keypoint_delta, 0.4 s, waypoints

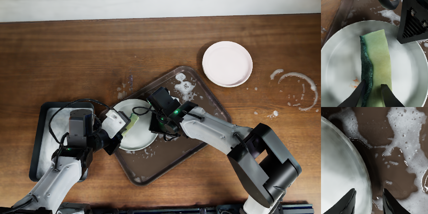R -5 868 257, -29 94 16, 94 31 -11, 32. L -121 831 239, 53 68 50, 69 -2 -72, 17. Camera 894, 0 93 35, 100 0 0

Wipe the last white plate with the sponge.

R500503500497500500506502498 L500500500489500512512500488
